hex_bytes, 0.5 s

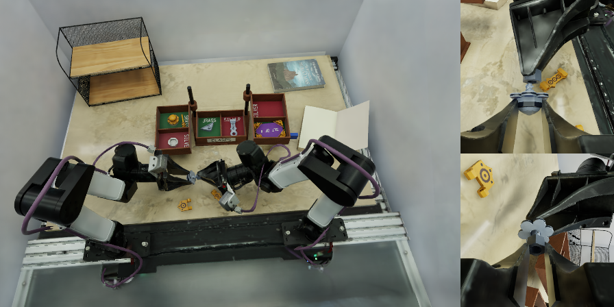R -93 806 341, -93 30 -20, -34 -92 20, 20. L -141 816 344, 99 11 6, 6 -2 -100, 28. Camera 902, -1 88 47, 100 1 0

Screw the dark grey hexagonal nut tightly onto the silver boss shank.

8027FD7FE8027F77FDFFF80283E8317C87FE804FF2
